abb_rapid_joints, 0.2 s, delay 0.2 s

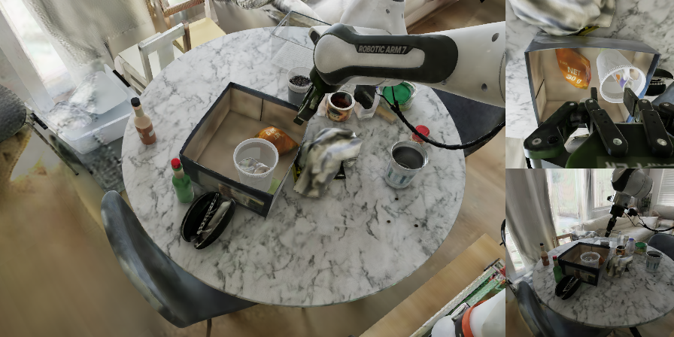R joints -1 3 -3 -122 24 133 -54, 594 19 258, 19 27 -94, -58 80 12, 41. Camera 134 481 1003, 45 -31 -84, -57 -82 0
MoveAbsJ [-0.9,3.1,-2.6,-122.0,24.1,133.3,-54.4], vmax, fine, tool0;
g_MoveTo 41.3;

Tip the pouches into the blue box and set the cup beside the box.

MoveAbsJ [-3.6,12.9,-0.3,-116.1,46.4,134.4,-86.4], vmax, fine, tool0;
g_MoveTo 35.8;
